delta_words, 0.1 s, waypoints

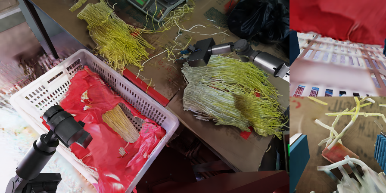R 292 716 594, -57 75 34, 45 -6 89, 56. L -179 758 151, 0 100 -1, 88 -1 -48, 74. Camera 760, 12 89 43, 99 -13 0

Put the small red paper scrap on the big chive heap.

R down 22 away 3 tipaway 0 close 6 L left 2 near 1
